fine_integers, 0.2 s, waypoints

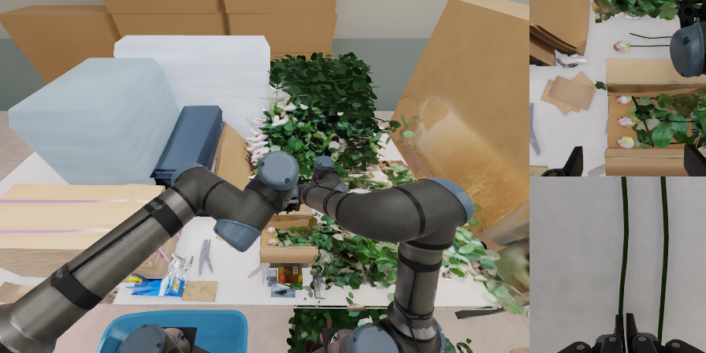R 606 -268 16, 0 -1 -100, 100 -2 0, 6. L 332 -45 374, 34 1 -94, 1 -100 0, 87. Camera -54 -23 947, 68 1 -73, 1 -100 0
60550,-26751,1634,22351,21991,-62,564,33216,-4459,37417,-30902,-215,-5377,8690

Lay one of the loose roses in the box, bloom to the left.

60635,-26726,1830,22335,21998,-45,519,33231,-4472,37419,-30895,-216,-5357,8760
